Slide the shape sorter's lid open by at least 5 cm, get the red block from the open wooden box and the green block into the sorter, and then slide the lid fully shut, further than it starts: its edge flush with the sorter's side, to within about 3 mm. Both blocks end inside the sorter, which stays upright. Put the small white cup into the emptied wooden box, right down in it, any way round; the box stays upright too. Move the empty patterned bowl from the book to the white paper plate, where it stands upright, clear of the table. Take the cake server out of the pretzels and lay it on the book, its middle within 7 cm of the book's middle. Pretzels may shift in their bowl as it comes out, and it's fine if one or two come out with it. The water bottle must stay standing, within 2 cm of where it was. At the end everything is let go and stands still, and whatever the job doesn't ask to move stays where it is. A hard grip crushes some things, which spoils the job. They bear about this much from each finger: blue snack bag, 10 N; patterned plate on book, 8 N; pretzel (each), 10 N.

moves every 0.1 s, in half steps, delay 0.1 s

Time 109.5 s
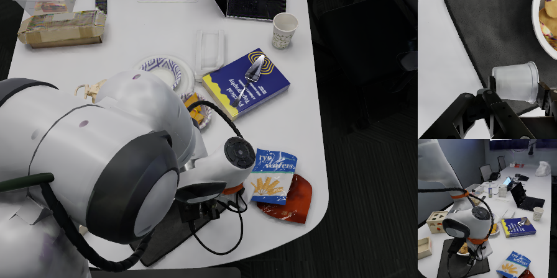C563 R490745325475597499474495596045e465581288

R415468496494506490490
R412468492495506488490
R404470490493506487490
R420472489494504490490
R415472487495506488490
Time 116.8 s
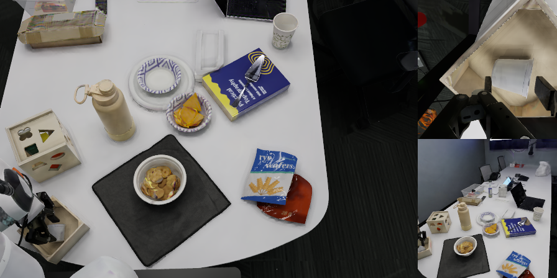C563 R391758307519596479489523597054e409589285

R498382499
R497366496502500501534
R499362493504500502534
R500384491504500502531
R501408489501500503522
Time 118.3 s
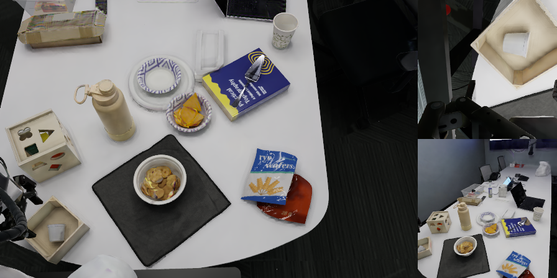C563 R391730307519596480489522597088e427573268

hold
hold
hold
hold
hold
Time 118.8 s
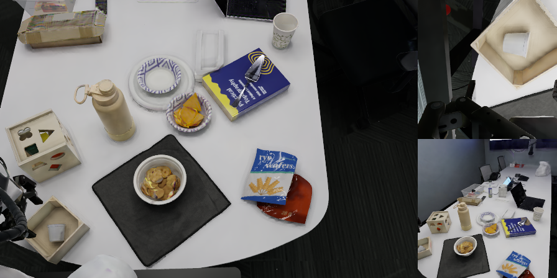C563 R391730307519596480489522597088e427573268

hold
hold
hold
hold
hold
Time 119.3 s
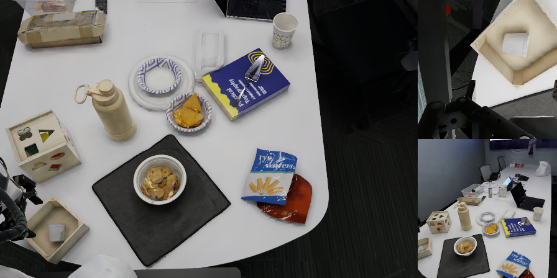C563 R391730307519596480489522597088e427573268

hold
hold
hold
hold
hold
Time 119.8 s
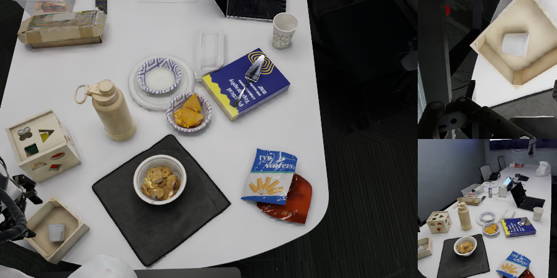C563 R391730307519596480489522597088e427573268

done
